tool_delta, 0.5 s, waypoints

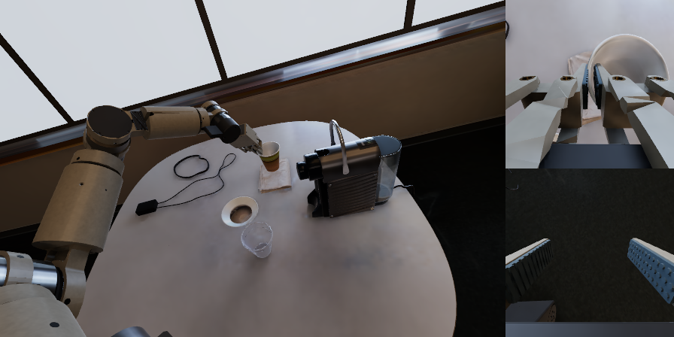R 539 795 -84, 35 85 39, 80 -5 -60, 76. L -115 539 732, 23 86 46, 97 -15 -21, 6. Base. Head 38 45. Camera 675, -16 64 75, 97 25 0

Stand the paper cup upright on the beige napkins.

R500500500500500500500 L503497503501501498499 B500500500
